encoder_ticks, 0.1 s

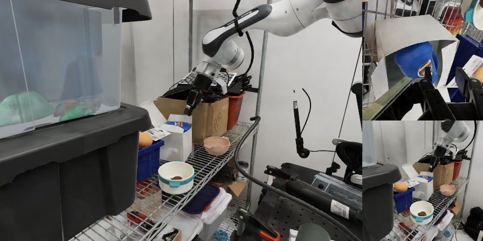R joints -48 52 40 -82 1 126 -42, 723 -131 204, 17 49 -85, -37 84 40, 37. Camera 185 579 453, 60 -74 -30, -78 -63 0
1501,2634,2498,1113,2065,3486,1572,37

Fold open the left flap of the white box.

1516,2696,2498,1215,2097,3352,1611,37
